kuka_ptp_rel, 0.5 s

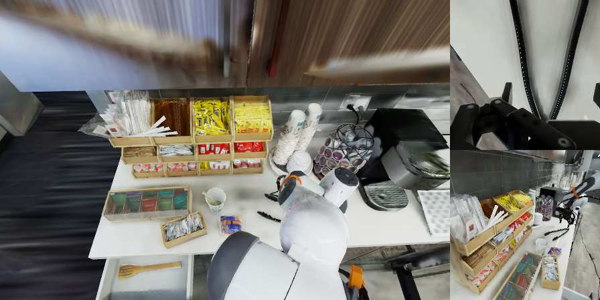R joints -16 20 -20 -119 13 140 71, 476 -348 88, 2 1 -100, 89 -46 1, 88. Camera 160 -2 943, 61 0 -79, 1 -100 1

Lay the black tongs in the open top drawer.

PTP_REL {A1 0.08, A2 -0.16, A3 -0.05, A4 0.06, A5 0.07, A6 -0.14, A7 -0.15}
